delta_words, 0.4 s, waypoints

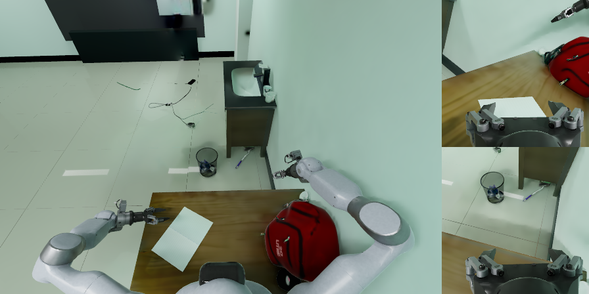R 313 959 707, -15 84 53, 96 -1 29, 90. L -311 1079 535, 88 38 29, 45 -46 -77, 90. Camera 1208, -1 72 69, 100 2 0

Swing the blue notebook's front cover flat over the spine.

done
